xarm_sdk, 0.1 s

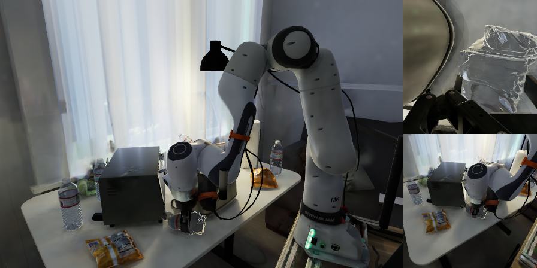R 402 202 31, 18 -31 -93, -46 81 -36, 74. Camera -53 797 567, 53 -80 -26, -83 -55 0
arm.set_servo_cartesian([401.8, 201.7, 31.3, -158.8, 0.3, -150.4])
arm.set_gripper_position(721)

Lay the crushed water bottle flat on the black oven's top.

arm.set_servo_cartesian([400.1, 203.3, 28.2, -159.2, -0.2, -150.5])
arm.set_gripper_position(327)
